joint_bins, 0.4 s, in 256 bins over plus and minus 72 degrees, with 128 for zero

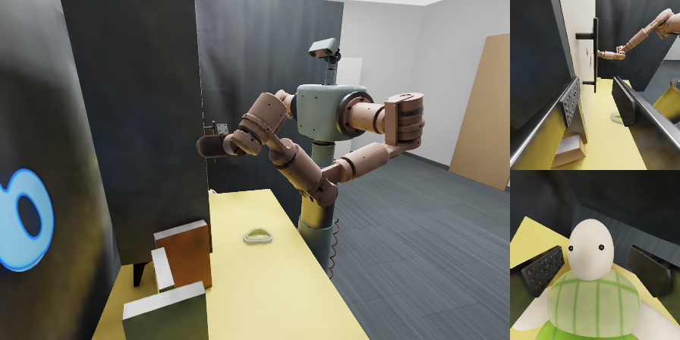R joints -57 66 84 -63 1 76 67, 593 -603 73, 28 -41 -87, -93 -35 -14, 82. L joints 14 87 -97 -58 -79 110 49, 523 191 528, -4 -96 -26, -100 4 0, 41. Camera 675 925 722, -33 -88 -34, -94 35 0

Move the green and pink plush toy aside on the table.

131 129 129 143 127 116 127 254 128 128 128 128 128 128 128 127
